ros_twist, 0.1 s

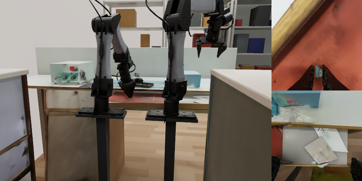R 275 -340 255, 48 2 -88, 2 -100 -2, 94. L 314 76 17, 19 -19 -96, -74 -68 -1, 14. Camera -828 -113 300, 97 13 -21, 14 -99 0

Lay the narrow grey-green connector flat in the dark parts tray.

right_twist: {linear: {x: 0.000, y: 0.000, z: 0.000}, angular: {x: 0.00, y: 0.00, z: 0.00}}
right_gripper: {position: 0.094}
left_twist: {linear: {x: 0.004, y: -0.001, z: 0.001}, angular: {x: 0.00, y: 0.00, z: 0.00}}
left_gripper: {position: 0.006}
